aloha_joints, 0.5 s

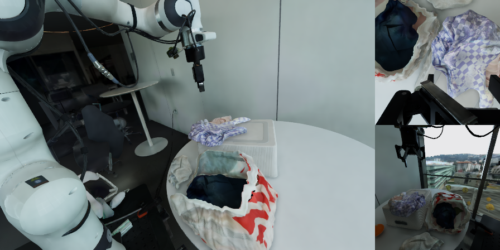R joints 30 1 -12 -99 0 102 45, 545 181 424, 0 0 -100, 46 89 0, 74. Camera 205 -387 557, 36 84 -40, 86 -46 -20
[0.532, 0.025, -0.214, -1.735, 0.004, 1.772, 0.790, 0.84]

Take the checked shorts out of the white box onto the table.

[0.501, 0.116, -0.216, -2.009, 0.024, 2.137, 0.753, 0.45]
